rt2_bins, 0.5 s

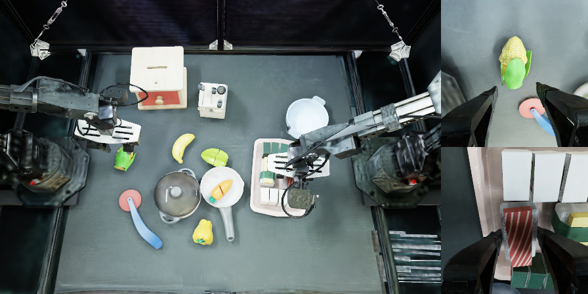R -11 -191 29, 0 -2 -100, 10 99 -2, 39. L 39 270 86, 1 0 -100, -11 -99 0, 46. Camera -303 7 900, 40 -1 -92, 0 -100 1

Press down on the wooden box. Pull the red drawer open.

0 130 128 129 128 128 126 25 128 128 128 128 128 128 57
